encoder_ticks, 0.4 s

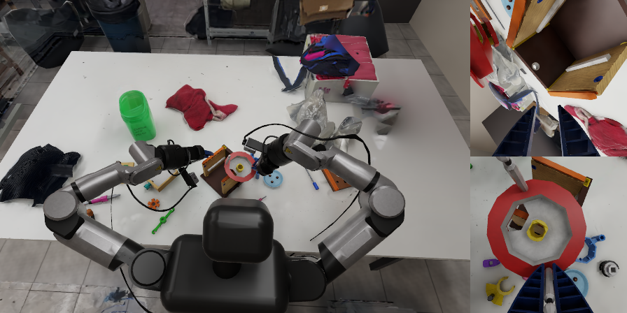R joints -117 -78 79 -105 59 -68 74, 393 -81 194, 22 44 -87, 94 -32 8, 10. L joints 75 127 92 -117 -67 -29 39, 455 107 172, 49 -62 -61, 7 73 -68, 27. Camera -130 -32 1051, 55 3 -83, 5 -100 0
722,1160,2945,852,2719,1270,2885,10,2907,3497,3095,712,1285,1720,2489,27

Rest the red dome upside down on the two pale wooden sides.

682,1206,2953,856,2741,1268,3040,0,2940,3474,3105,727,1358,1741,2520,27
